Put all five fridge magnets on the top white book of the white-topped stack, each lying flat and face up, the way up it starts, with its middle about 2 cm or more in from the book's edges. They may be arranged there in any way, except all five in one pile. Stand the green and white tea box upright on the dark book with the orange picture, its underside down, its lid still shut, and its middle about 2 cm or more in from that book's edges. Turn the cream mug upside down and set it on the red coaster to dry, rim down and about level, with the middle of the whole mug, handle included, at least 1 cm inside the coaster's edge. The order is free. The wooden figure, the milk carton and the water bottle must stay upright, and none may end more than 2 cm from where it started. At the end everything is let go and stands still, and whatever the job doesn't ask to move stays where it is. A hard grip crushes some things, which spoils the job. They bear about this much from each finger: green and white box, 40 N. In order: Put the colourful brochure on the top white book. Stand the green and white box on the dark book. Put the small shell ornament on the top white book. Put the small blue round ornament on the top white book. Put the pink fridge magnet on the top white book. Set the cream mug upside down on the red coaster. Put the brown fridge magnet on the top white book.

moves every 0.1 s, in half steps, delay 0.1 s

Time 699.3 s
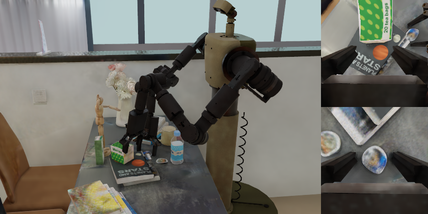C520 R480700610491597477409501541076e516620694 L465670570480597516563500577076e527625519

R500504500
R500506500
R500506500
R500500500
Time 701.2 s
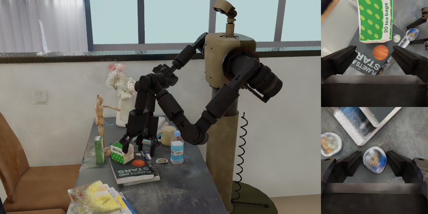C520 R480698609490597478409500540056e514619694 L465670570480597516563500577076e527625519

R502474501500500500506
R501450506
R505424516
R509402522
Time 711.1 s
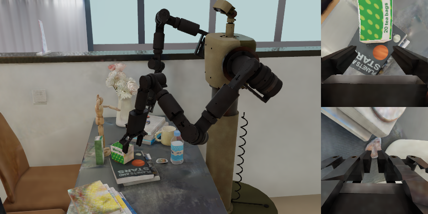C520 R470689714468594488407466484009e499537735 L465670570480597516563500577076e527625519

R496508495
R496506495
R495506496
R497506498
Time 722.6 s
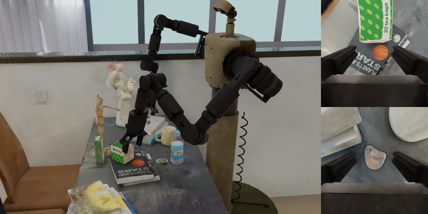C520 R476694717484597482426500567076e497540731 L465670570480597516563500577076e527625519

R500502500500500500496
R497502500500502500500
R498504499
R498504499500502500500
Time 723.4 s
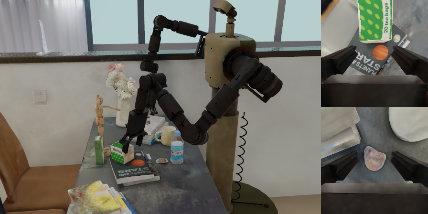C520 R475696717483597483428500569072e496541732 L465670570480597516563500577076e527625519

R498506499500504500500
R500506500
R500504500
R500504500500502500500
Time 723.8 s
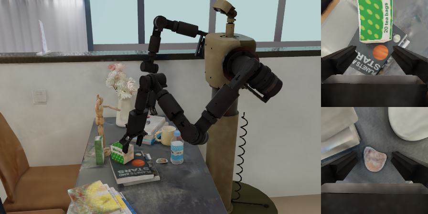C520 R475697717483597483429500570072e496542732 L465670570480597516563500577076e527625519

R500506500
R500506500
R499504502
R499504502
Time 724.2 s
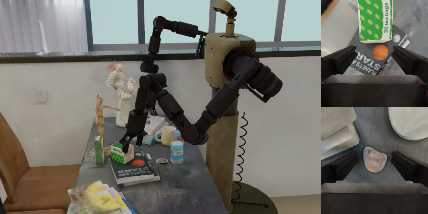C520 R475697717483597483429500571072e496543733 L465670570480597516563500577076e527625519

R498506499
R498506499500502500500
R500506500
R500506500
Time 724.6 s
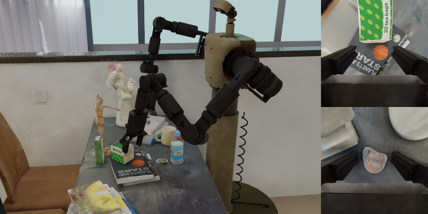C520 R475699716483597483430500571072e495544733 L465670570480597516563500577076e527625519

R500506500
hold
R500504500
R500504500
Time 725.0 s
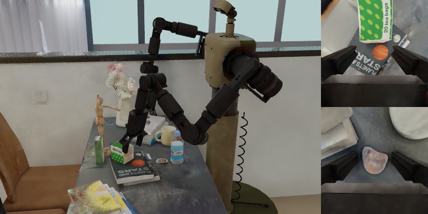C520 R475699716483597483430500571072e495545733 L465670570480597516563500577076e527625519

R499506502
R499506502
R500504500
R500500500
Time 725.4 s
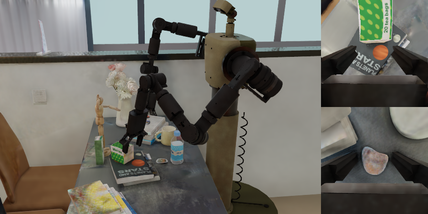C520 R475700716483597483430500571074e495545734 L465670570480597516563500577076e527625519

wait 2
R500498500
R503496500
hold
R499494502500500500495
R500490500500500500495
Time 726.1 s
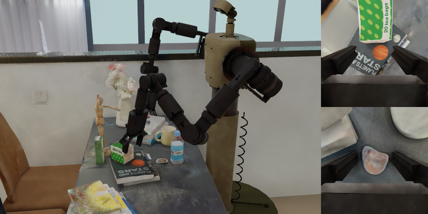C520 R475700716483597483430500571072e495545734 L465670570480597516563500577076e527625519

R500490500500502500492
R500494500500500500492
R500496500500500500492
R500498500500500500492
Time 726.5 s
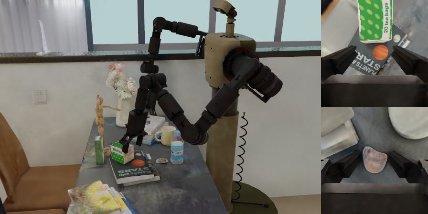C520 R475698717483597483430500572059e495544733 L465670570480597516563500577076e527625519

R500500500500500500492
R500500500500500500492
R500500500500500500492
R500500500500500500495
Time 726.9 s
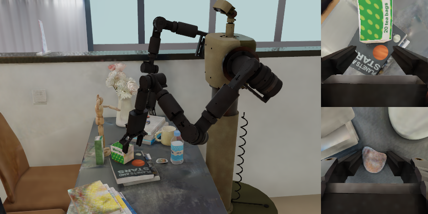C520 R475698717483597483430500571053e496543733 L465670570480597516563500577076e527625519

R500500500500502500495
R502478501500502500506
R503458502
R507434508
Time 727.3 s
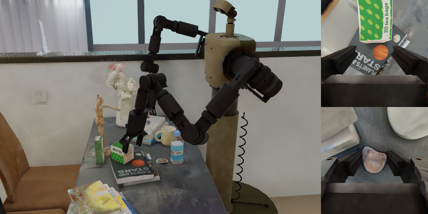C520 R475695717483597483430500572053e497540732 L465670570480597516563500577076e527625519

R512416514
R511408516
R514406515
R514406515
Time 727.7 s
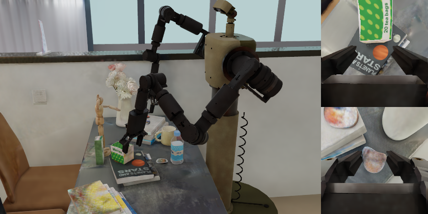C520 R479675720483597483431500572053e508523724 L465670570480597516563500577076e527625519

R514408515
R507448510
R500486503
hold
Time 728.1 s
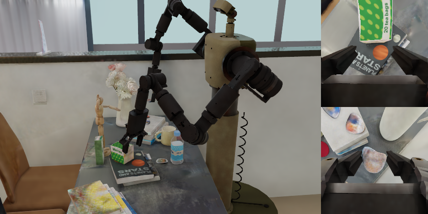C520 R480663722482597484430500572053e517514719 L465670570480597516563500577076e527625519

hold
R500504487498490499500e496504499
R507514455497464498500e488512493
R517526418497436498500e481522488
R529532392494416498500e475530486
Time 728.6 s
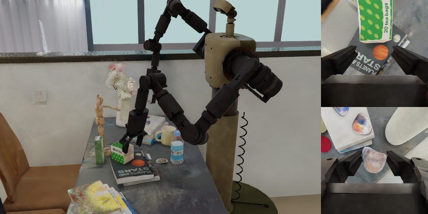C520 R482665713488597478414501551053e515517718 L465670570480597516563500577076e527625519

R541532380488404499500e472536484
R544530385487404500500e472538484
R543526400488416503500e476534485
R535518424488432503500e482528487
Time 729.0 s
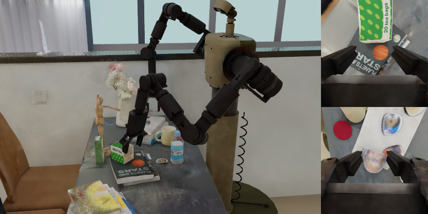C520 R490672689507595468402501482053e510523715 L465670570480597516563500577076e527625519

R523510457492460501500e489518492
R509504484497486500500e497506498
R502500497
hold
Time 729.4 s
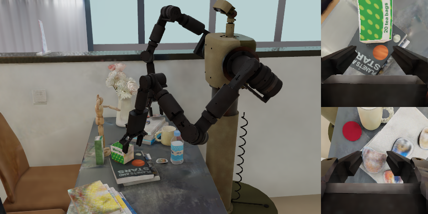C520 R493673683512593467407500464053e508526713 L465670570480597516563500577076e527625519

hold
hold
R500508500
R500514500
R501516498
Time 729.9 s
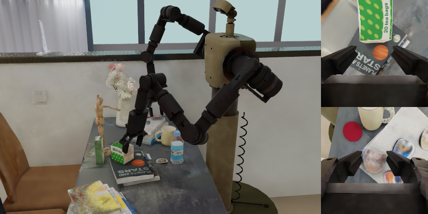C520 R494674683513593467407500464053e507527713 L465670570480597516563500577076e527625519

R500518500
R500510500500500500514
R500502500500500500512e497500510
R500500500500500500509e499498512
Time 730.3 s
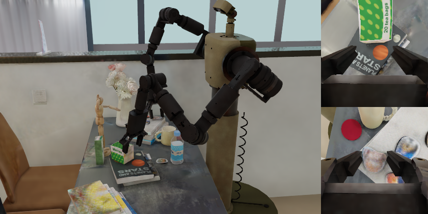C520 R494677682513593467407500464062e506529714 L465670570480597516563500577076e527625519

hold
hold
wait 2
R502480497
R505462494
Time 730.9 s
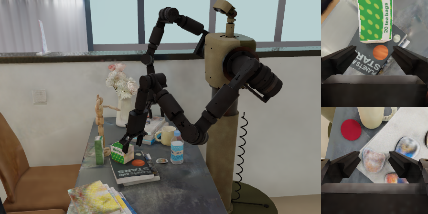C520 R494676683513593467407500464063e507528714 L465670570480597516563500577076e527625519

R504464491500500500495
R507472488500500500495
R504486491500500500492e510486507
R500496497500500500492e500496513
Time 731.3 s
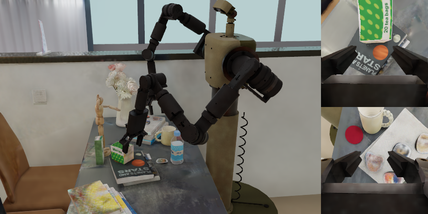C520 R495669680514593467407501464057e510523713 L465670570480597516563500577076e527625519

R500498500500500500494
hold
hold
hold
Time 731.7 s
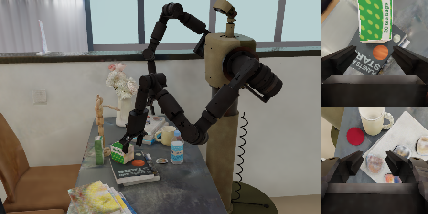C520 R495669680514593467407501464050e510523714 L465670570480597516563500577076e527625519

R504502495500498500500e500502500
R515502484500490497500e497506498
R530504470498480493500e494512495
R540506460496472492500e488518493
R547506455496466492500e486522492
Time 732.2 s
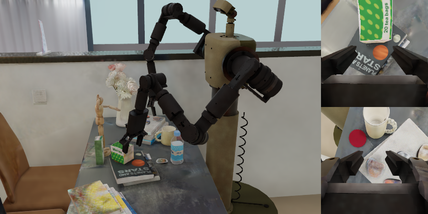C520 R500670675521592467412503452050e509525714 L465670570480597516563500577076e527625519

R549504455498460493500e486524489
R546504459499458494500e486528489
R536506462501458496500e484532488
R528506463500460497500e484532488
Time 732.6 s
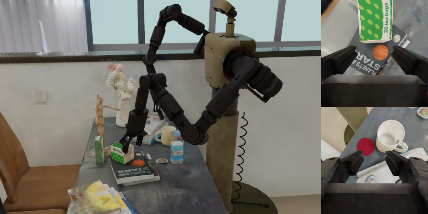C520 R509671665534591475431506428050e506531711 L465670570480597516563500577076e527625519

R516506469502462501500e487530488
R506504469502468504500e488528489
R498504473501474506500e490524490
R491504478501480506500e493520492
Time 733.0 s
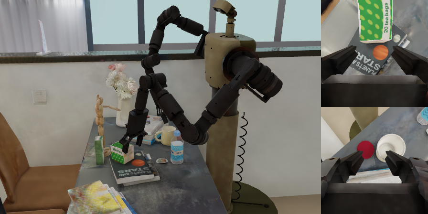C520 R511672659537592485450506414050e503536709 L465670570480597516563500577076e527625519

R491502483501486506500e495516494
R496500489502492504500e498508496
R498500496e498504499
hold
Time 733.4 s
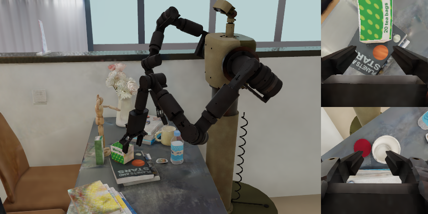C520 R510672656535593488456505410050e502539708 L465670570480597516563500577076e527625519

hold
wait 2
R508510499
R516518499
R516522499500500500496
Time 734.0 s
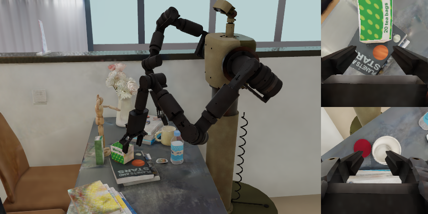C520 R512673656536593488456505410050e502541708 L465670570480597516563500577076e527625519

R511524498e485524514
R511524498500500500491e481528518
R511524496498498499494
R510524497498498499490
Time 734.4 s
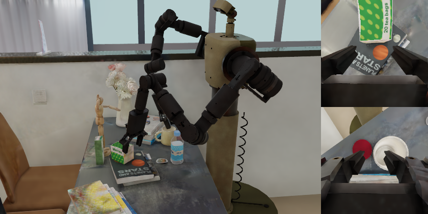C520 R514679656536593489457506410040e500544708 L465670570480597516563500577076e527625519

R510524497500500500495
R506514499500500500463
R503504500500500500467e496508509
R500500500500500500479e494506511
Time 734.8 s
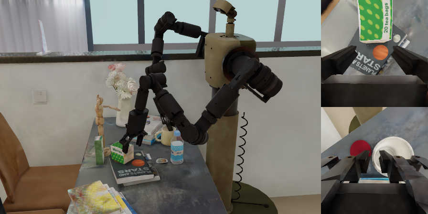C520 R515682655536593489456506410006e499547708 L465670570480597516563500577076e527625519

R500500500500500500495
R498500499500500500494
R498500499500500500494
R504474498
R507448498
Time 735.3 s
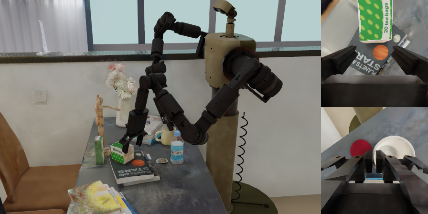C520 R516681655536592489457506410006e499546709 L465670570480597516563500577076e527625519

R516440492
R524444488e512464517
R514470491e504486515
R501492498
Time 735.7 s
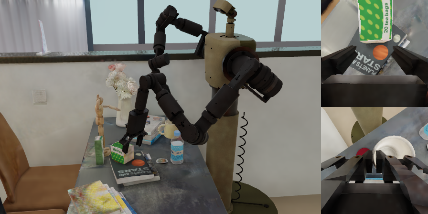C520 R521670653537592488457506410006e501540711 L465670570480597516563500577076e527625519

hold
hold
hold
hold
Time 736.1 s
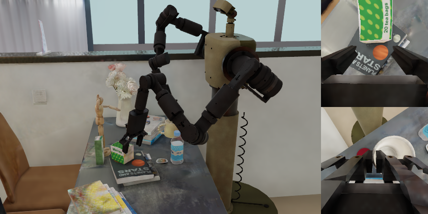C520 R520670653536593489457506410006e502539711 L465670570480597516563500577076e527625519

R492498497498496503494e503494500
R472488491493484512495e510482500
R444472485488470526494e519464502
R421456478484458538494e530450503
R406440471483446545494e539440502
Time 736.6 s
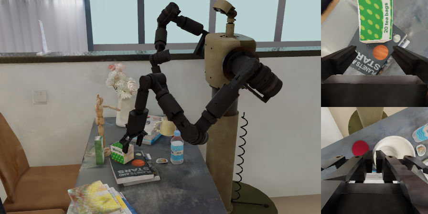C520 R509665651522597487477492403006e506532712 L465670570480597516563500577076e527625519

R397422464484436551494e549434502
R394404457485430556494e559430502
R401390452490428560494e565430504
R413380449496428562495e568436504
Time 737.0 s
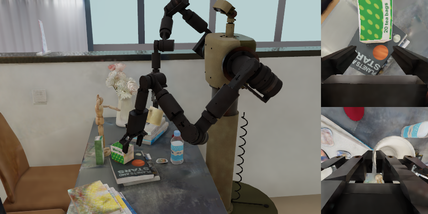C520 R487645642490597479535484408006e517519712 L465670570480597516563500577076e527625519

R428376450501428561494e570442503
R444380452505434556494e570448503
R461390455507442550494e563458503
R475406463509452544494e555468504
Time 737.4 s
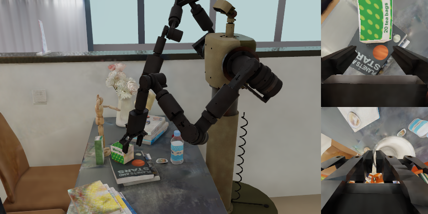C520 R474620632463588470578512439006e530508713 L465670570480597516563500577076e527625519

R483428472507466533494e542478501
R492458484504480518495e524488501
R498484493501494506494e509496502
hold
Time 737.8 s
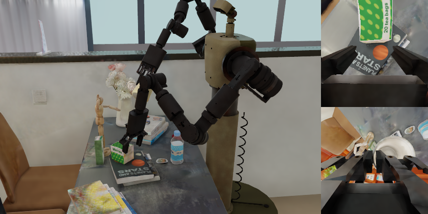C520 R472610628455583466585527454006e537504713 L465670570480597516563500577076e527625519

hold
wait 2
L503502502502498497500e500500500
L511502508510490490500e502502501
L521504519520478480500e505504504
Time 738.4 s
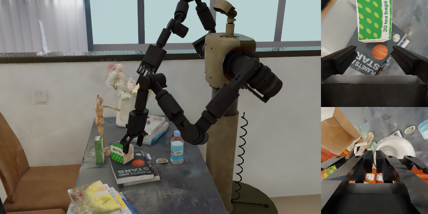C520 R472610628455582466584527454006e537504713 L466671570483597518561496579076e527626519

L531502529529470472500e505506506
L539496542536466462500e506508509
L544484554542462454500e506508512
L546464565550458448500e508510513
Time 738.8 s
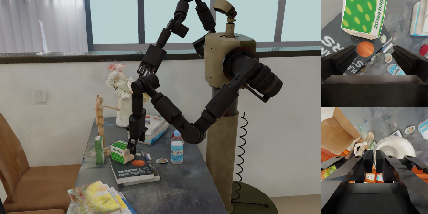C520 R472610628455582466584527454006e537504713 L475670579501591541531460586076e529627521

L544442574555458441500e508512516
L537420573557462438500e508512519
L531396569563466437500e510512520
L520378556563470437500e513514520
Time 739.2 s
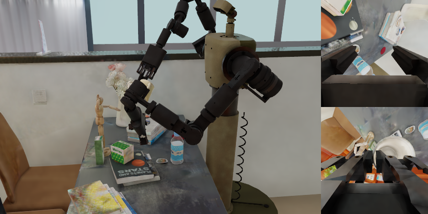C520 R472610628455582466584527454006e537504713 L483653594519559579478424562076e530629525

L509368537563476440500e510512520
L501364518562482444500e511512521
L496370499558488451500e510510520
L494384485551492459500e508508519
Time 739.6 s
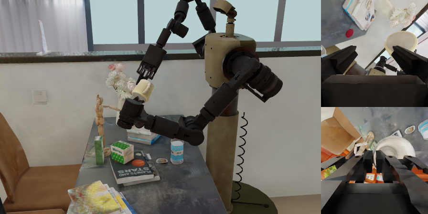C520 R472610628455582466584527454006e537504713 L484628600521514597441423524076e532631528

L491406478543496467500e506508515
L494432478531498479500e504504511
L496462485517498488500e502504507
L499486494506500495500e500500503
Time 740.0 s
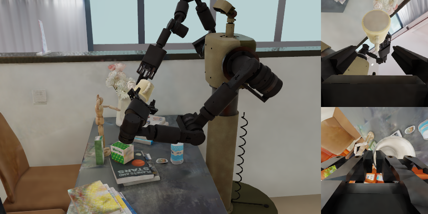C520 R472610628455582466584527454006e537504713 L482609595517481597424435501076e533633531

hold
hold
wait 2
L503496530e503504520
L510482583498502499500e508510556
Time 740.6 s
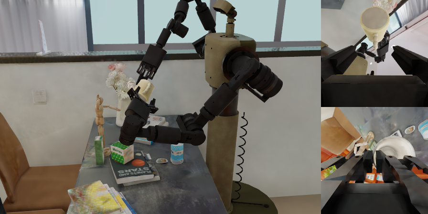C520 R472610628455582466584527454006e537504713 L483608597517480597423436500076e534633534

L512476590e508508562
L507488543e504504531
L503498510
hold
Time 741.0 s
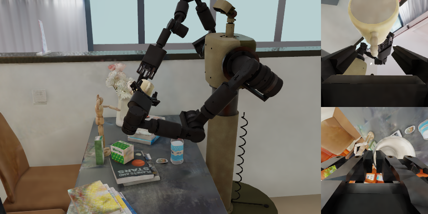C520 R472610628455582466584527454006e537504713 L485605609518481596423436502076e535635541

hold
hold
L500500500498500499460
L500500500498500499460
L500500500500500500460
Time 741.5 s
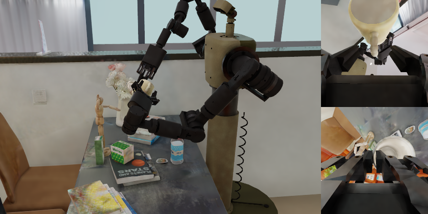C520 R472610628455582466584527454006e537504713 L485605609518481596423436502058e535635541

L500500500500500500460
L500500500500500500473
L500500500502500501486
L500500500502500501486
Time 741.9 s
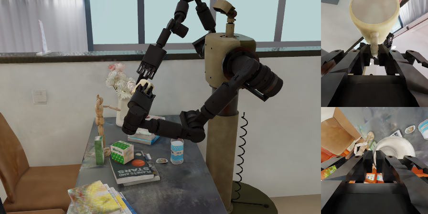C520 R472610628455582466584527453006e537504713 L484605609518481596422438502015e535635541

L500500500499500502486
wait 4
R500500500500500500526
R500500500500500500526
R500500500500500500522
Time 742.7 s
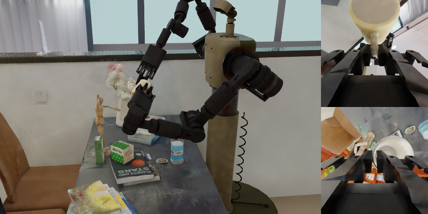C520 R472609627455582465584527454026e537504713 L484606609518481597423437502015e535635541

R500500500500500500506
hold
hold
hold
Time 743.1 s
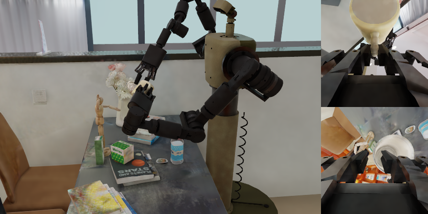C520 R472609627455582465584527454031e540502716 L484606609518482597422437502015e535635541

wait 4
R519474517500502500500e525484519
R564426548498506499500e568462562
R576418552e577462571
R538458526e539482537
R508488503
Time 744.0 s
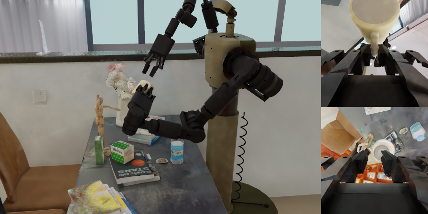C520 R483596635454582465583526451031e549498724 L484606609518481597422437502015e535635541

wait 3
L500502503e500500500
L501510508498500506490e500500500
L505520516494500511490e499500502
L511530526491502516490e500500503
